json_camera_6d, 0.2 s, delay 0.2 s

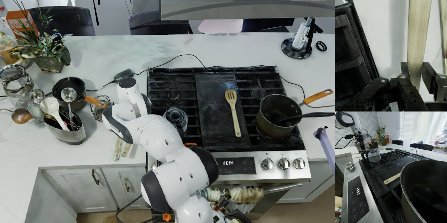R -163 87 1332, -2 58 81, -97 -21 12, 19. Camera 1206, 0 -59 -81
{"arm": {"position": [-0.163, 0.087, 1.332], "rotation": [-0.238, 0.788, -0.568, -0.971, -0.206, 0.120], "gripper": 0.019}}

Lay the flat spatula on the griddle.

{"arm": {"position": [-0.110, 0.028, 1.273], "rotation": [-0.150, 0.802, -0.578, -0.989, -0.120, 0.089], "gripper": 0.000}}
